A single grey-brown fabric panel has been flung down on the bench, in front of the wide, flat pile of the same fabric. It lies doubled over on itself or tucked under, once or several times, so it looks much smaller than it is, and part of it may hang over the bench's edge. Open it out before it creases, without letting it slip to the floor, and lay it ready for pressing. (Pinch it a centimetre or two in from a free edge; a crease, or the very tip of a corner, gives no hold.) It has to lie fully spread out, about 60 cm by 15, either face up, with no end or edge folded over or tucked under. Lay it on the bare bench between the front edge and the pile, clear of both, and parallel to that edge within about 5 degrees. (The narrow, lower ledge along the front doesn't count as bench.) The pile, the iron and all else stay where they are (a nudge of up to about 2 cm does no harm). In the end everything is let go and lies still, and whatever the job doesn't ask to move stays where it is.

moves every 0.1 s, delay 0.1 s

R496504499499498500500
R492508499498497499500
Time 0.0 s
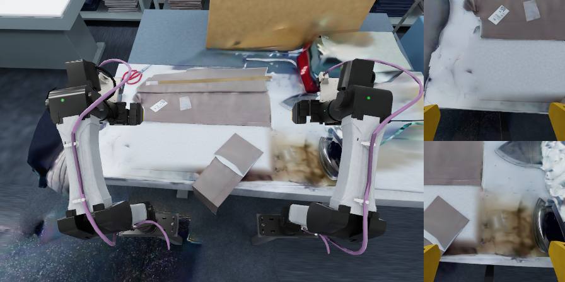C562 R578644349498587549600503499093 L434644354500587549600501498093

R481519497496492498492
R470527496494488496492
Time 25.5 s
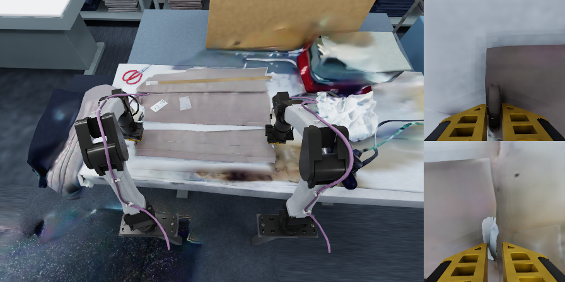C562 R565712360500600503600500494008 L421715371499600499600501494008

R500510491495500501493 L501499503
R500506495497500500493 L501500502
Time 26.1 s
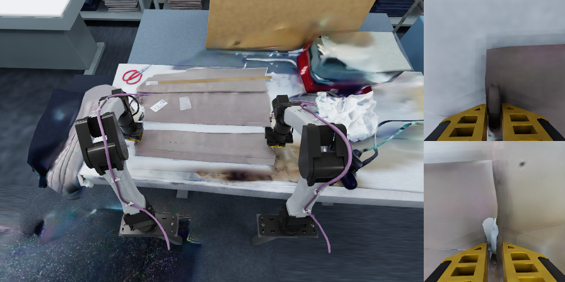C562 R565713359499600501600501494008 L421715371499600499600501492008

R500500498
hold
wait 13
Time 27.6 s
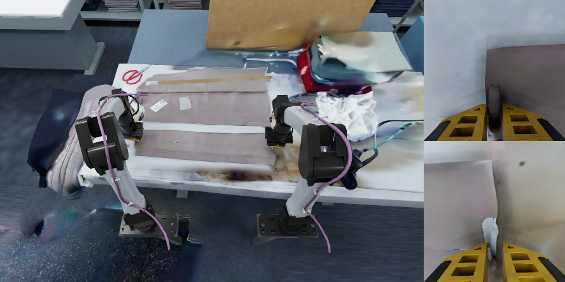C562 R565713359499600501600501494008 L421715372499600500600501493008

R500500499499500500509 L500499500500500500509
hold
R500499499499500500514 L500499500500500500514
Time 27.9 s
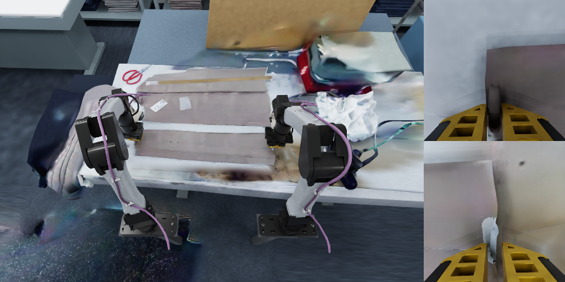C562 R565713359499600501600501493009 L421715372500600500600500493008

R500498499500500500513 L500498499500500500513
R500497501500500500513 L500497499500500500513
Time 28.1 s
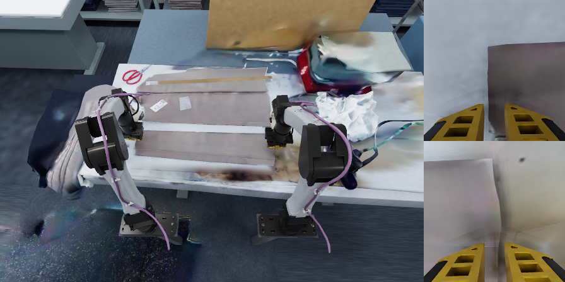C562 R565713358500600499600500493021 L421715372500600500600501493021

R500496503501500500506 L500496498500500500505
R500485504 L500486498
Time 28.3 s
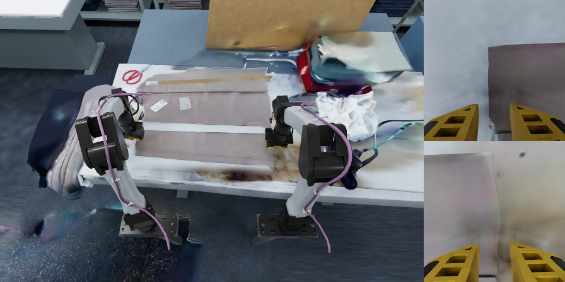C562 R565713357500600498600500493026 L421715372500600500600500493026

R500475505 L500475498
R500458507503500500500 L501459496
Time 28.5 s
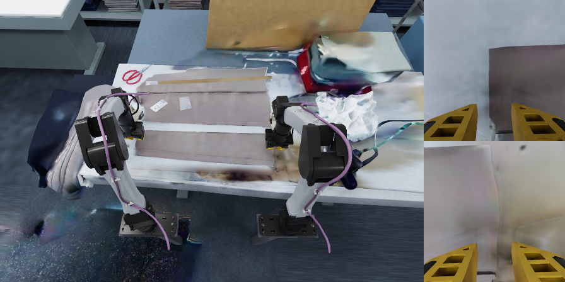C562 R565712356500600495600500493026 L420712374499600502600501493026

R499444511505499500500 L502448492
R499444510506499501500 L503449488497501500500
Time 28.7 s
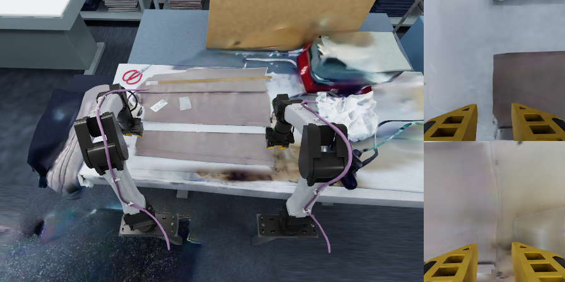C562 R565708357500600495600500493026 L420708376499600503600501493026

R500450506506500501500 L504454484497501499500
R500465502505500500500 L505468482496501499500
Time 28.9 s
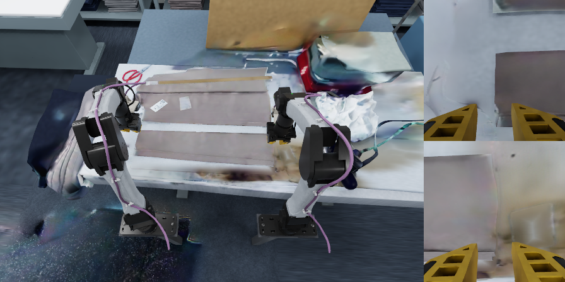C562 R565701358500600496600500493026 L420702377499600504600502493026

R500476502504499500500 L505480481496501499500
R500481505505499500500 L504486483496501499500
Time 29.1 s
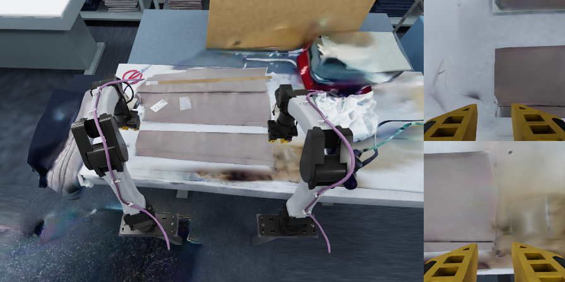C562 R565700357500600494600500493026 L420700376499600502600501493026

R500482508507500501500 L504487486
R499482510508500501500 L503487488
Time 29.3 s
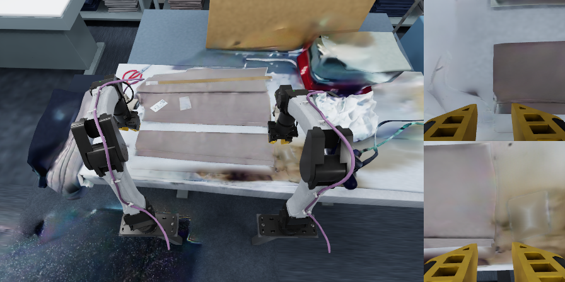C562 R565700356500600493600500493026 L420700375500600501600500493026

R499482511508499501500 L503487489
R500484510507499500500 L502487492
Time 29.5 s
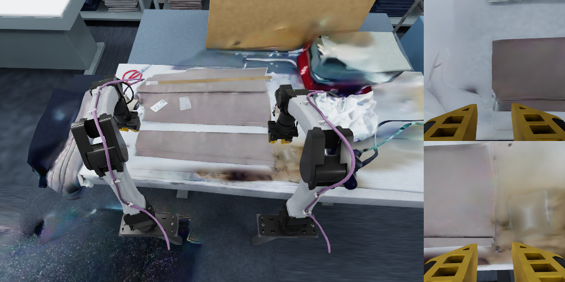C562 R565698357500600495600500493026 L421699373500600499600500493026

R500489507505499500500 L501490494
R500496503 L500495497
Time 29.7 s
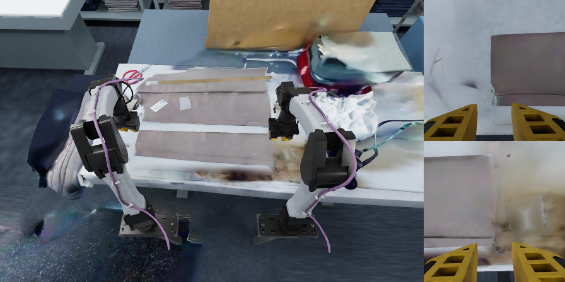C562 R565695359499600500600500494026 L421697372500600500600500493026

hold
hold
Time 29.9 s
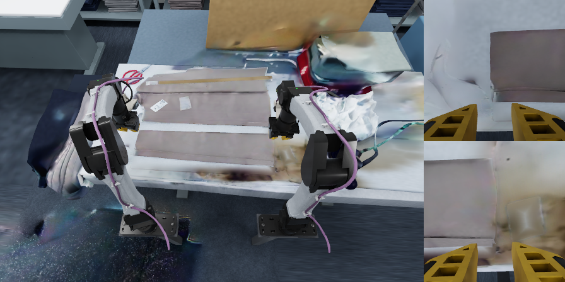C562 R565695359499600500600501494026 L421696372500600500600500493026

L499502501
L499502501
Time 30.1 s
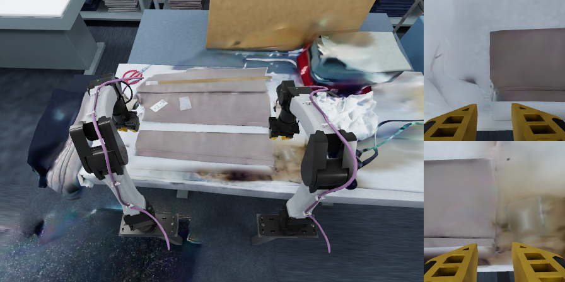C562 R565695359499600500600501494026 L421696372500600500600500493026

L499502501
L499502501
L500502501
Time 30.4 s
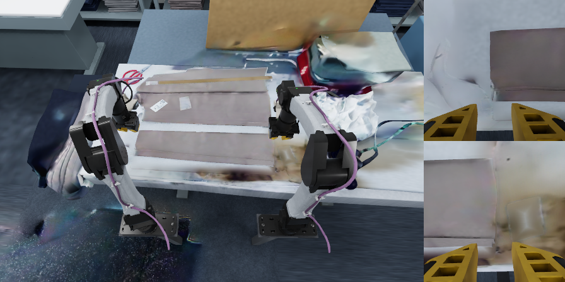C562 R565695359499600500600501494026 L421696372500600500600500492026

L500502501
L500502501
L500502501
L500502501
hold
L500502501
hold
L500502501
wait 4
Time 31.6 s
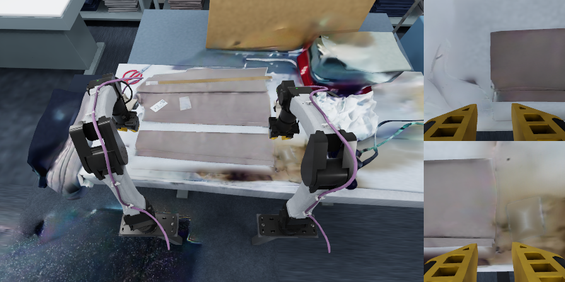C562 R565695359499600500600501494026 L421696372500600500600500492026

hold
hold
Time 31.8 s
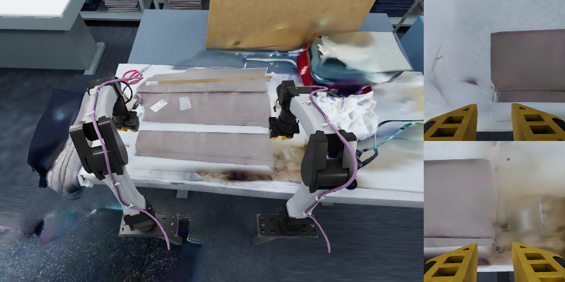C562 R565695359499600500600501494026 L421696372500600500600500492026

done
